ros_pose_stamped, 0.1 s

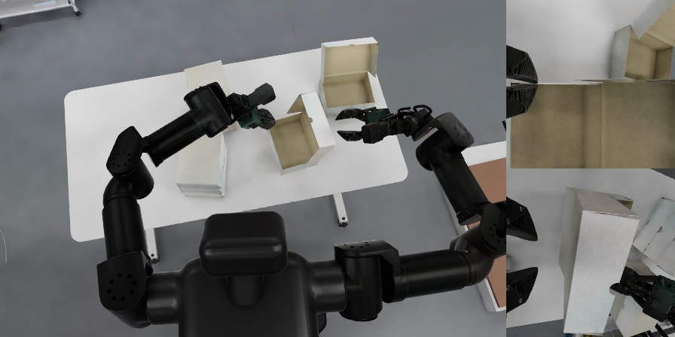R 470 -311 207, 33 61 -72, 85 14 51, 35. L 539 -111 117, 13 -58 -81, -98 -22 -1, 2. Camera 4 -26 1320, 30 -1 -95, -7 -100 -1
right_pose: {position: {x: 0.4703, y: -0.3114, z: 0.2070}, orientation: {x: -0.540, y: -0.755, z: -0.369, w: 0.046}}
right_gripper: {position: 0.0350}
left_pose: {position: {x: 0.5394, y: -0.1107, z: 0.1171}, orientation: {x: 0.741, y: -0.596, z: 0.245, w: 0.192}}
left_gripper: {position: 0.0020}

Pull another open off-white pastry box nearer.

right_pose: {position: {x: 0.4702, y: -0.3113, z: 0.2070}, orientation: {x: -0.540, y: -0.755, z: -0.370, w: 0.046}}
right_gripper: {position: 0.0342}
left_pose: {position: {x: 0.5364, y: -0.1221, z: 0.0880}, orientation: {x: 0.736, y: -0.601, z: 0.240, w: 0.197}}
left_gripper: {position: 0.0000}
